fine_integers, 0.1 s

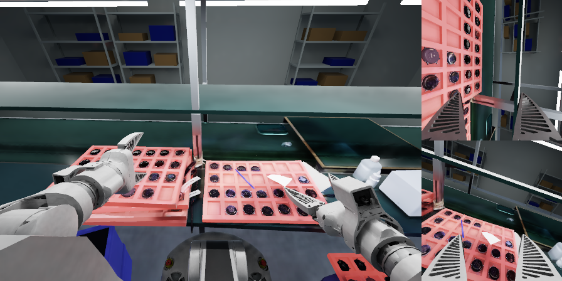R 109 -259 221, 93 0 -37, 11 -95 30, 119. L 181 244 275, 93 -2 -37, 37 1 93, 119. Base. Camera -236 26 602, 83 0 -55, 0 -100 0
10923,-25915,22061,24220,3951,16474,11904,18070,24350,27470,14772,14732,9880,11892,0,0,0

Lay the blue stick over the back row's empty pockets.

10920,-25912,22050,24214,3954,16484,11814,18054,24351,27486,14767,14728,9884,11892,1050,170,0
